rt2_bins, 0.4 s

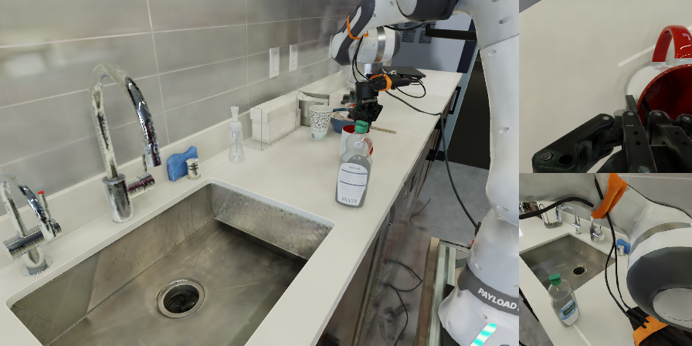R 352 -498 95, -12 9 -99, 56 83 0, 7. Camera 172 549 477, 43 -77 -48, -87 -49 0

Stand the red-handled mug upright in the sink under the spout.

0 128 129 140 128 128 128 254
